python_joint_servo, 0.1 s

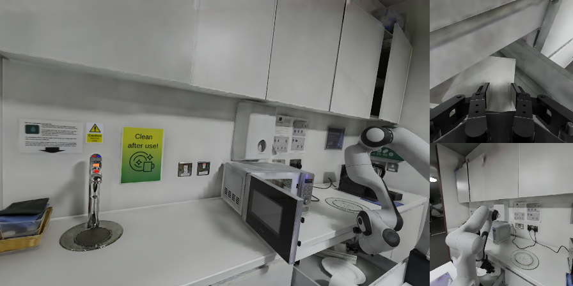R joints 14 50 19 -149 -118 110 147, 293 66 -131, 59 -48 -65, -64 -77 -1, 32. Camera -194 1327 489, 84 -53 -10, -52 -85 10
arm.servo_j([0.236, 0.880, 0.336, -2.605, -2.060, 1.916, 2.565])
arm.gripper.move(0.032)

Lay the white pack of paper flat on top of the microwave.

arm.servo_j([0.208, 0.886, 0.345, -2.609, -2.035, 1.930, 2.566])
